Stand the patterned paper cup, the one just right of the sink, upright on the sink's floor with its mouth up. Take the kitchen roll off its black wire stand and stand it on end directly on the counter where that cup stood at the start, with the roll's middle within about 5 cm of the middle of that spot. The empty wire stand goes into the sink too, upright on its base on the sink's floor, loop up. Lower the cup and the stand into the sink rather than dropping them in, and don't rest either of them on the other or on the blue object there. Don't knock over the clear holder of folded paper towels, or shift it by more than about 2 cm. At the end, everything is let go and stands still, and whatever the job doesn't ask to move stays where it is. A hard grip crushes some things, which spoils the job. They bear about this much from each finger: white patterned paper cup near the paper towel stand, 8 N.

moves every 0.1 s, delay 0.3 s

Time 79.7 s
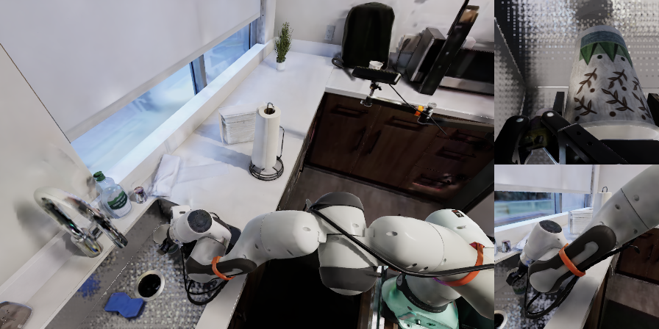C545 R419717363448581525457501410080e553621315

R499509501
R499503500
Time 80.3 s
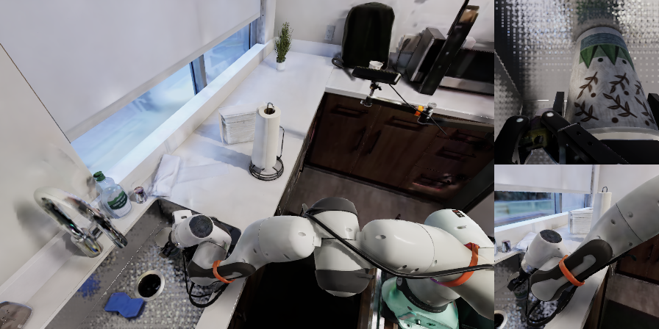C545 R419724364447581525457500410080e552627316

R501500500500501500507
R501499500500501500507
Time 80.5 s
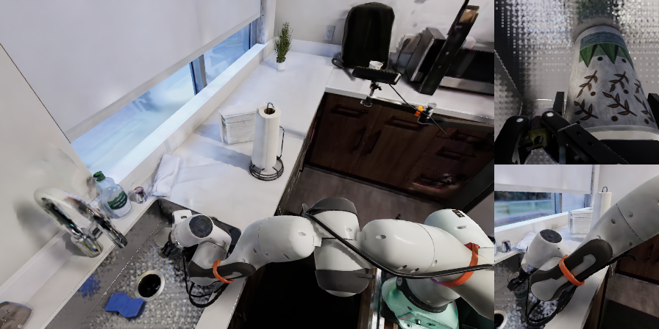C545 R419724364447581525457500410080e552627316

R507490497500500500505
R512481494
R517474491
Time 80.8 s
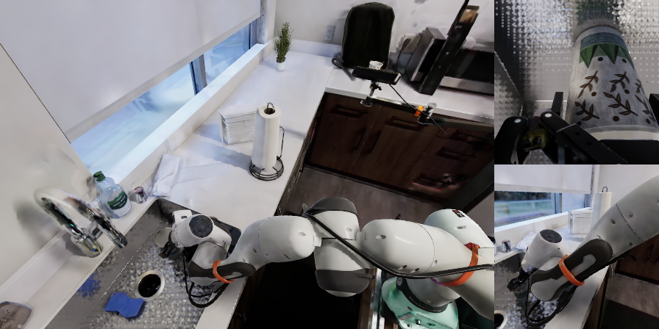C545 R419724364448581525457500410085e552627315

R518475490
R517472492
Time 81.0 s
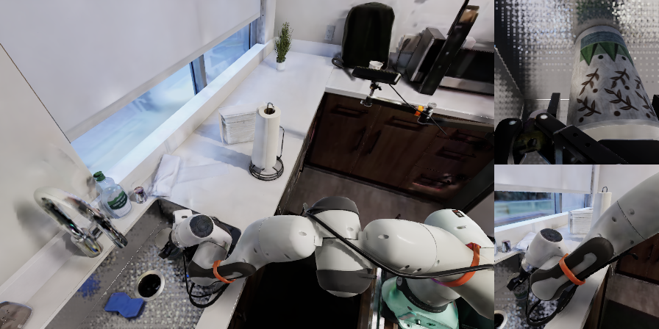C545 R420721363447581525457500410088e553623315

R516468494
R517455493501501500500
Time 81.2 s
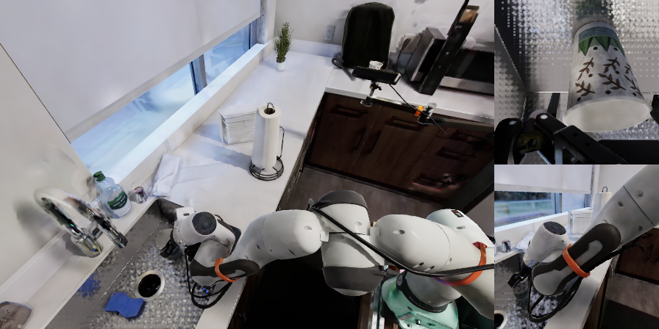C545 R424716361448581525457500410088e554615313

R519448492
R520443491500502500500
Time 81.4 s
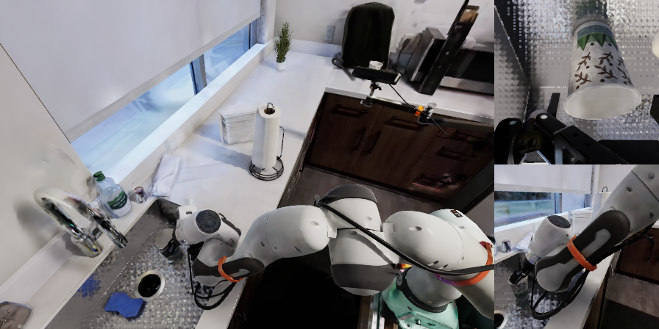C545 R427709360447581525457500410088e556608311

R520444493
R521446497501503500500
